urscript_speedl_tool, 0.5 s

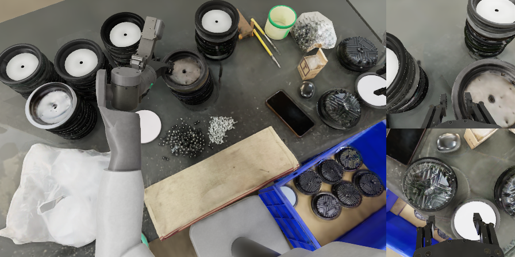R 533 635 357, -26 96 9, 33 0 94, 63. L -93 632 423, 21 67 71, 96 -1 -28, 30. Camera 790, -1 95 32, 100 1 0

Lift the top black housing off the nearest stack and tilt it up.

speedl(in_tool([0.000, 0.000, 0.000, 0.00, 0.00, 0.00]), a=5) # right
rq_move(36) # right
speedl(in_tool([0.001, 0.000, -0.001, 0.00, 0.00, 0.00]), a=5) # left
rq_move(255) # left
